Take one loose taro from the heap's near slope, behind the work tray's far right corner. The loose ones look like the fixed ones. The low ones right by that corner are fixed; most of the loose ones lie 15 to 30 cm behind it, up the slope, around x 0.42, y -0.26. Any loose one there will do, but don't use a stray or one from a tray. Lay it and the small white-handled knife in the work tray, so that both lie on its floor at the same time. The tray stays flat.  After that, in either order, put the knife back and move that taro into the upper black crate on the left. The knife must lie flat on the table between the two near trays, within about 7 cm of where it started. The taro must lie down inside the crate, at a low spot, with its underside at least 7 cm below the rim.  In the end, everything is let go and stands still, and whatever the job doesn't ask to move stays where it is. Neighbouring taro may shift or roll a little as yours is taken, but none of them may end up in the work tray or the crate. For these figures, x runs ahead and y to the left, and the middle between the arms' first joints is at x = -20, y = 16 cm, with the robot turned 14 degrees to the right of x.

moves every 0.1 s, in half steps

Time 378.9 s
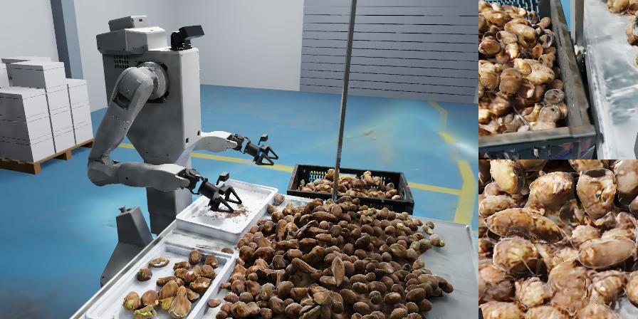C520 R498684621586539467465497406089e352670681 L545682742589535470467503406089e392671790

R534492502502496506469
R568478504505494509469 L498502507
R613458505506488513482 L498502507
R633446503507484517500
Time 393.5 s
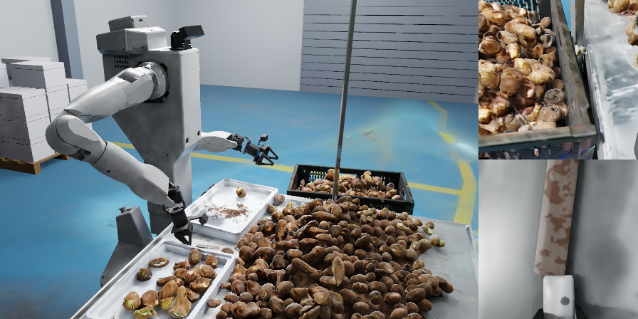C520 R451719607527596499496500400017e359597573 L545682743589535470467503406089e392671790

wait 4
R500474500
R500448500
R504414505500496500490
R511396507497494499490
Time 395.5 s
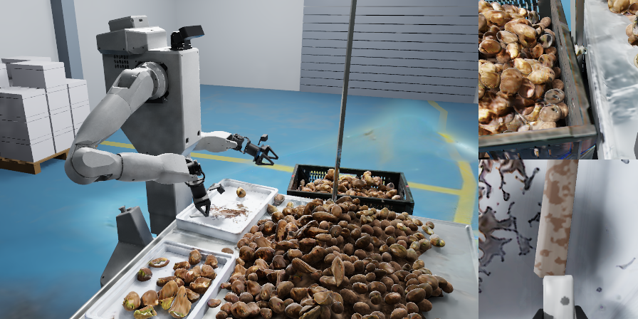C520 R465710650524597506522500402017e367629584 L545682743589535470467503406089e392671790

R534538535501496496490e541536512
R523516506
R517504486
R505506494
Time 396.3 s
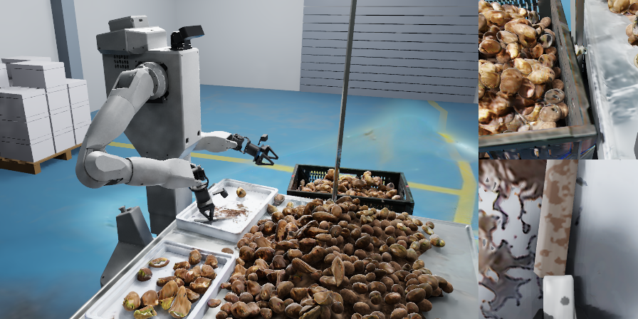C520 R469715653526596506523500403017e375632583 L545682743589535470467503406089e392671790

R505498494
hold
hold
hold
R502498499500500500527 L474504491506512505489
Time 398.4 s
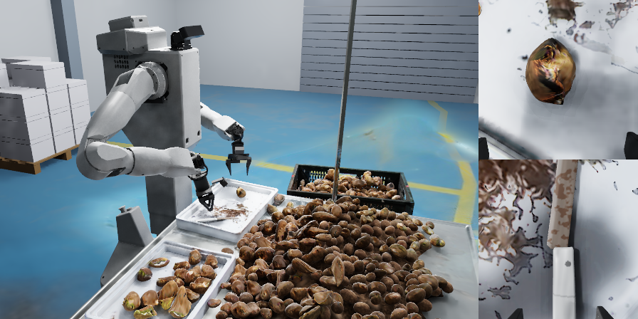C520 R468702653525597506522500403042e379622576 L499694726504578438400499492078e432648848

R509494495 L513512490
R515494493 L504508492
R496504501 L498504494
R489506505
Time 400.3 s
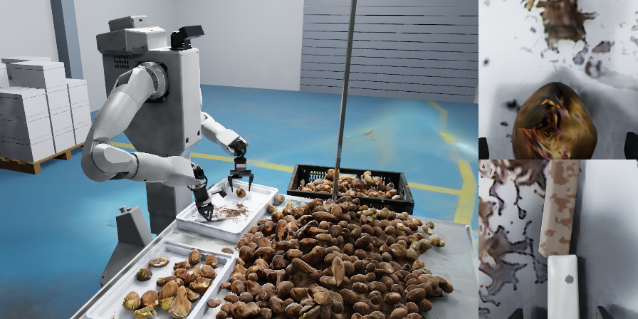C520 R467714652525597505522500403042e382623577 L501711712502579439400499496078e438660834

R516504499 L505516484
R504508505 L502512487
R500508506 L502504493
R500506506 L503500497
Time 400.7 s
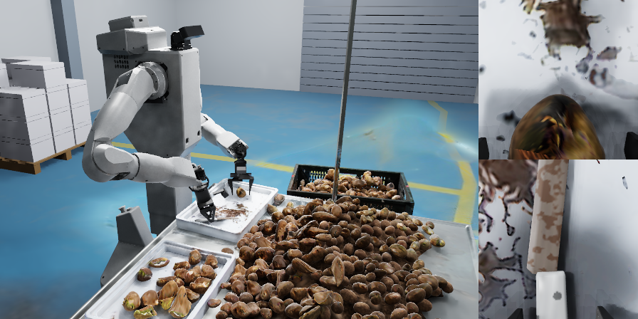C520 R469715651526596505522499402042e383624577 L501713710502579439400499496078e438661832

R502504506
R502502506e508496498
R500502506502498499460e508496498 L501498497500500500460
R505498503501498497460 L501498497500500500460
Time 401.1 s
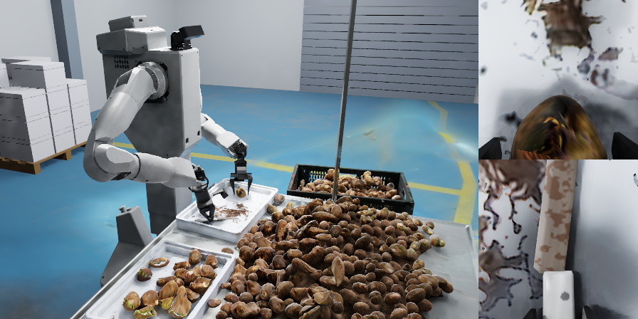C520 R469715652526596506523500403022e384623577 L501713710502579439400499496056e439661832

R504498501500500500474 L502500499500500500460
R497502503501500502484 L500500500500500500460
R497502503500500500484 L500500500500500500460
R499500503500500500484 L500500500500500500460
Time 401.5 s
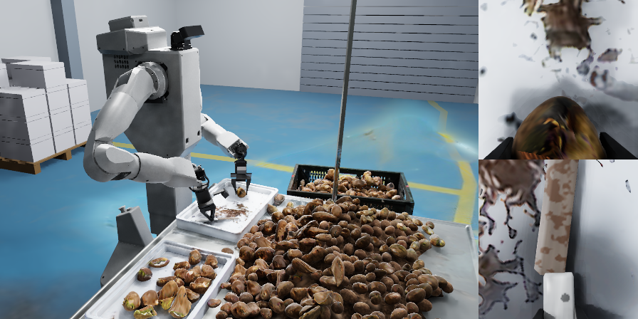C520 R469715652526596505522499403017e384623577 L501713710502579439400499496048e439661832

hold
hold
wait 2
R500474500 L500474500
R500448500 L500446500
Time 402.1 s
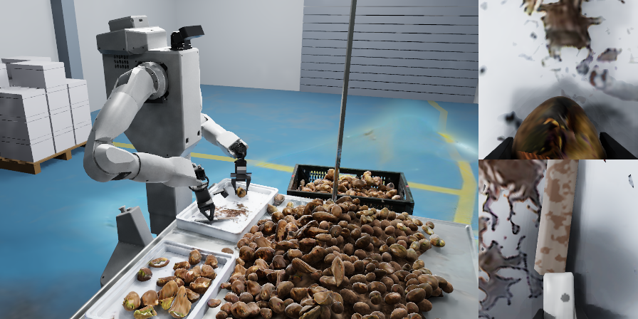C520 R469713653526597506522500402017e383622576 L501711709502580439400499496048e440661832

R495422485 L514416506502504499490
R493410458499504498490 L533398511501508497490
R474434418497512499490 L578414528503514495490
R462460392496516499490 L602438539505520494490
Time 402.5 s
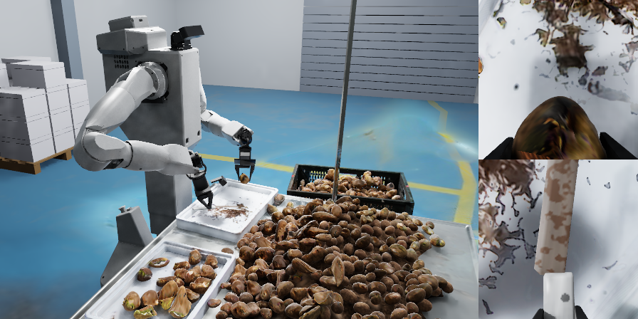C520 R467698646527596507519502402017e378610572 L507694711495580440400498504048e451657835

R450484371496520501490 L625470551506522494490
R443494358496522501490e421376487 L639488557508524493490
R441500351498524501490e425378494 L639494557507524496490
R439506343496524501490e429380499 L636494554507524496490
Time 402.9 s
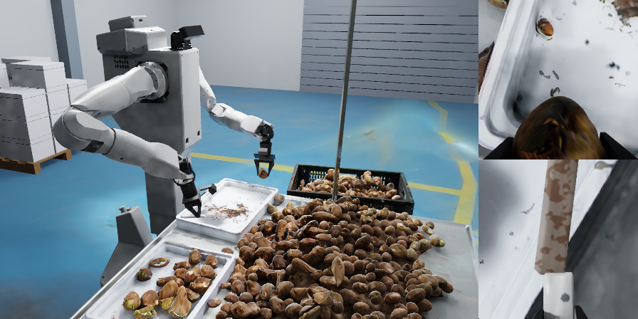C520 R456699626526597505507503400017e366593569 L530693722488582444402500520048e469649837

R464498383496516499490e453420502 L600492540505516496490e563476489
R481518405493514498490e474458504 L602490538505516496490e562478483
R488524455497508499490 L568494525501512497490
R480544469502508499490 L577492526501514497490
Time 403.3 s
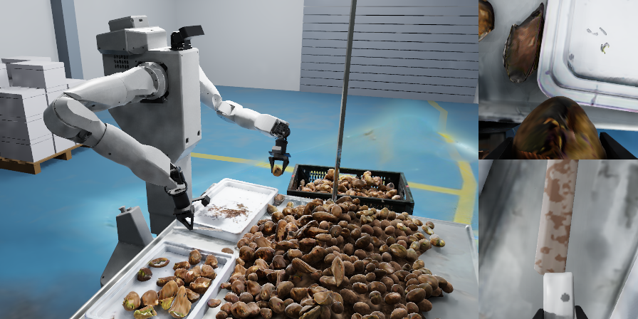C520 R453702609527596499498499400017e361584570 L546692728483584448405500531048e480645834

R486530481 L560496525502512499490
R492542481 L580494529504512499490
R500528492 L563492522503510497490
R501540502 L586488526503514495490
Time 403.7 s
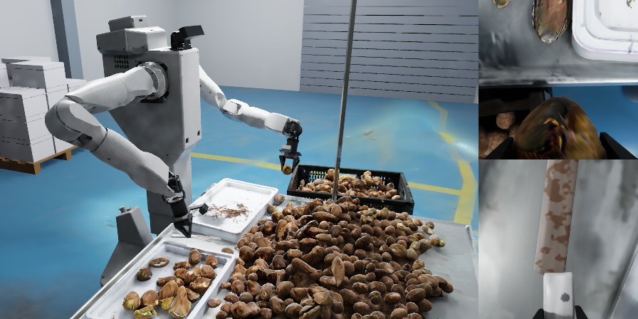C520 R451709606527596498496499400017e362587570 L559692734479585452408500539048e488643830

R498544501 L601502536504522499490
R498546501 L622514544504522499490
R501532504 L607522534503516497490
R501522504 L582530523501510497490e548486454
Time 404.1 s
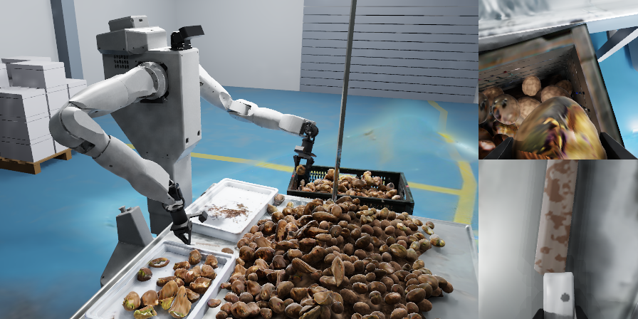C520 R451716606527596498496499400017e364591570 L578697743474587458414499551048e498641821

R501514502 L543534510e529490472
R501510502 L519530500
R500508500 L506526498
R501508502 L504520499
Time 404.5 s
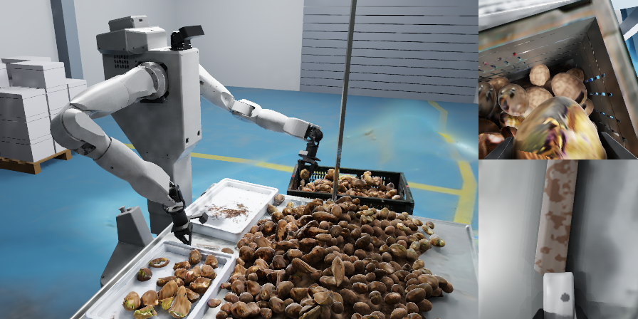C520 R451718606527596498496500400017e364592570 L581702743474587458415499552048e502640817

R501504502 L502510499
hold
hold
hold
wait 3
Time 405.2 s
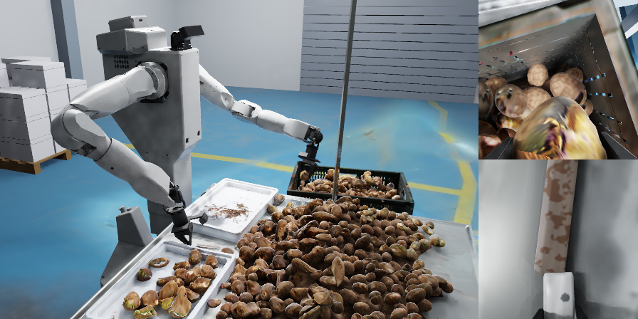C520 R451718606527596499496500400017e365593570 L581704743473587458415499552048e502641817

R500500500500500500526 L499528490
R500500500500500500526 L497556482
R500500500500500500522 L491584478
R500500500500500500505 L486598475
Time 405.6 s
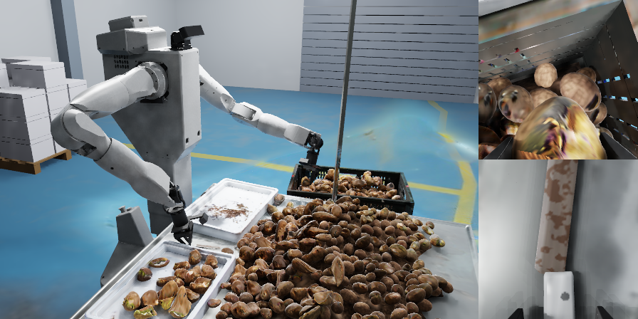C520 R451718606527596499496500400042e364593570 L583714741475587458415501552048e502644811

R500482500 L488600483
R500466500 L491594490
R499440496 L494576495
R500422494 L495558497
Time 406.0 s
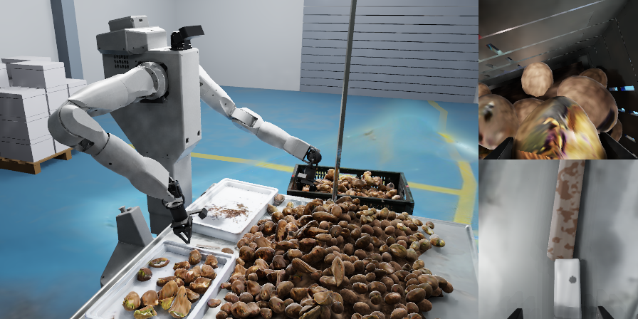C520 R450714608527596500497501400042e363590570 L581731739474587458415499552048e501648803

R501410491 L497538499
R500410492 L501526497
R497422490 L501516497
R499434490 L501512497
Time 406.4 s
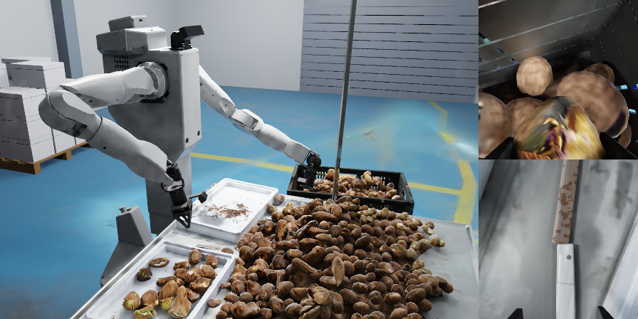C520 R451695607528596500497501400042e358578571 L581737739474587458415499552048e502649800

R498450494 L497510499
R499462496 L497504499
R499480496
R499492496
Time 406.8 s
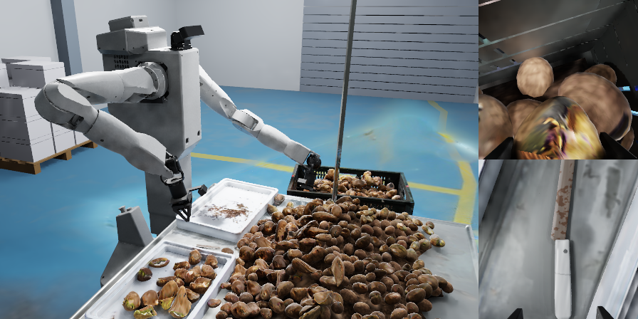C520 R451689607528596499496500400042e355573571 L581738739474587458415499552048e502650799

hold
L499502504
hold
L500502500500500500515
L500502500500500500515
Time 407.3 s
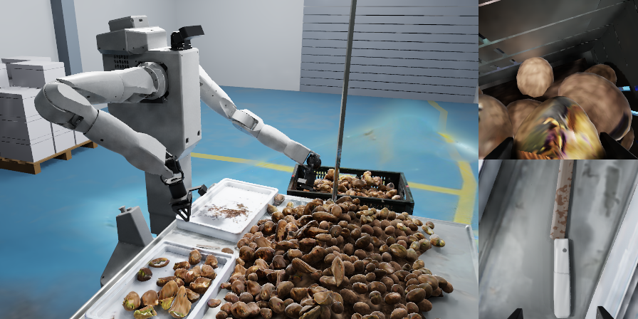C520 R451689606528596499496500400042e355573571 L581738739474587458415499552048e502650799

L500500500500500500513
hold
hold
hold
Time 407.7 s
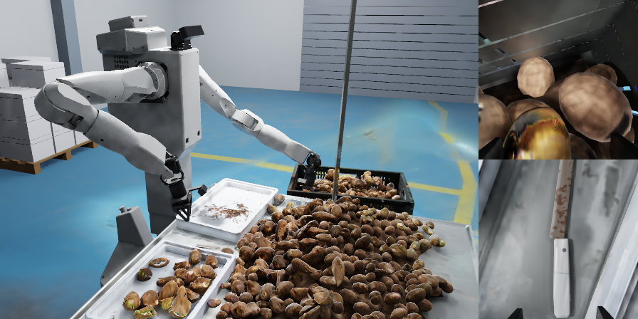C520 R451689606528596499496500400042e355573571 L581738739474587458415499552061e502650799

hold
L500482500
L498462501
L499434498
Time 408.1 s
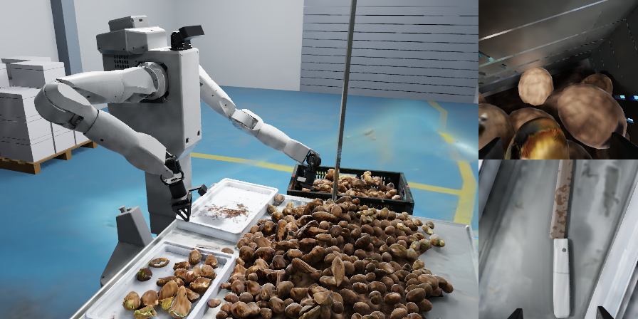C520 R451689606528596499496500400042e355573571 L580734737473587458415499553061e502649801

L502418508
L505406517
L507400521
L507400523
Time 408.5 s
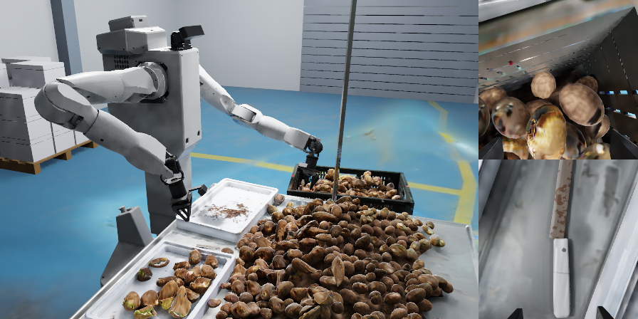C520 R451689606528596499496500400042e355573571 L581714739473587458415499553061e502645810

L506404525
L508420525
L507434523
L505452517
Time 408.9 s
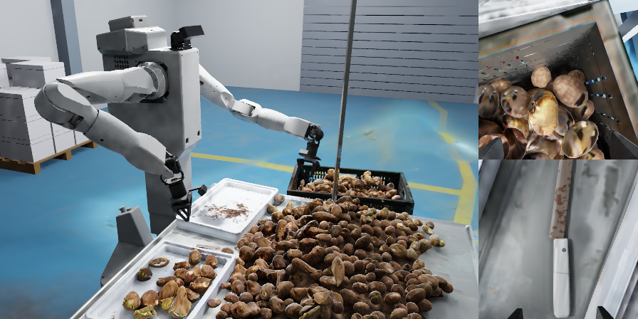C520 R451689606528596499496500400042e355573571 L582700743473587458415499552061e502640817

L505462515
L502478508e507480517
L501492504e506484513
L506494506
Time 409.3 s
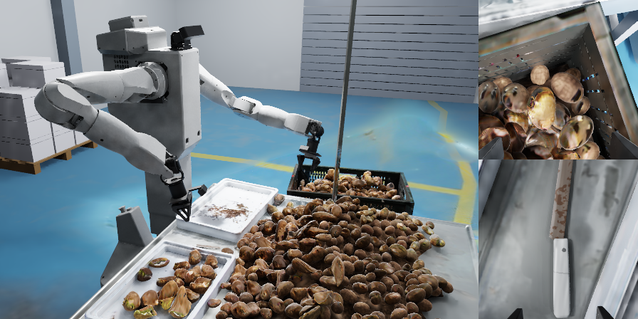C520 R451689606528596499496500400042e355573571 L582696744473587458415499553061e503637820

L505494503
hold
hold
hold
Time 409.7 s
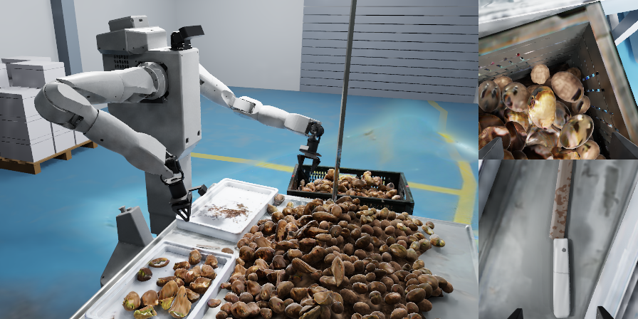C520 R451689606528596499496500400042e355573571 L582696744473587458415499553061e503637820

hold
hold
hold
hold
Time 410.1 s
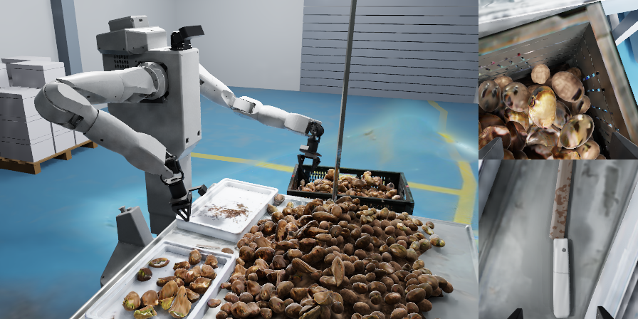C520 R451689606528596499496500400042e355573571 L582696744473587458415499552061e503637820

hold
hold
hold
hold
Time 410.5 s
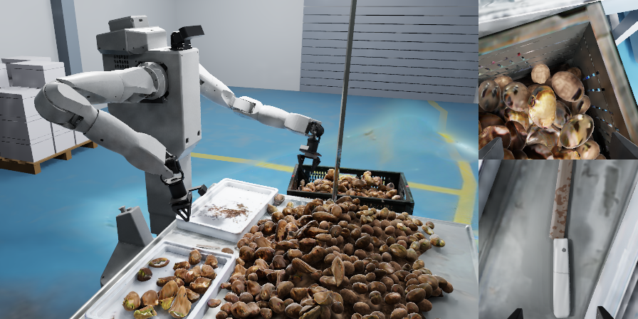C520 R451689606528596499496500400042e355573571 L582696744473587458415499552061e503637820

done
